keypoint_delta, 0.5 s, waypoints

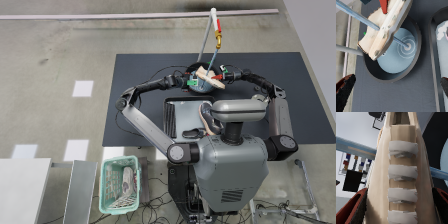R 345 977 644, -97 24 1, 23 90 38, 63. L 154 869 548, 59 68 44, -1 55 -83, 91. Camera 1166, 0 93 36, 100 0 0

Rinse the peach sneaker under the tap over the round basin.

R497504495509521514486453471 L500500500500502496500497504
